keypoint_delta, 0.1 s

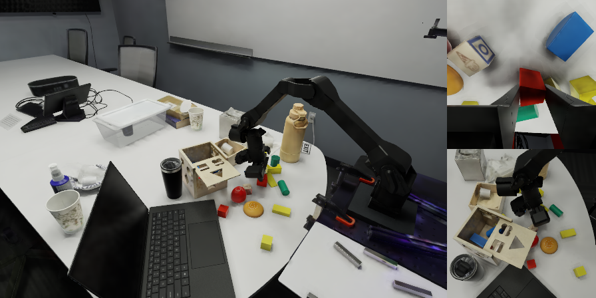R 160 581 724, 24 97 -8, 33 0 94, 28. Camera 618, 1 53 85, 100 -2 0

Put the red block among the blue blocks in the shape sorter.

R497482501502501506498501493
